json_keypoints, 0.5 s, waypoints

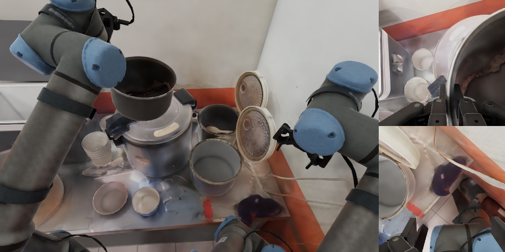R 241 -352 489, 7 -6 -100, -73 -69 -1, 88. L 530 226 629, 50 9 -86, -13 -98 -18, 11. Camera -81 -9 999, 68 -5 -73, -5 -100 1
{"right": {"points": [233.0, -345.6, 608.4, 280.1, -315.3, 489.4, 201.9, -389.2, 488.3]}, "left": {"points": [470.1, 214.5, 731.9, 528.0, 210.3, 625.7, 532.0, 240.8, 631.3]}}

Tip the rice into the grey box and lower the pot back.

{"right": {"points": [233.0, -345.5, 608.3, 280.0, -315.4, 489.3, 202.0, -389.1, 488.2]}, "left": {"points": [333.1, 144.8, 696.6, 384.4, 133.1, 588.2, 386.2, 153.5, 588.8]}}
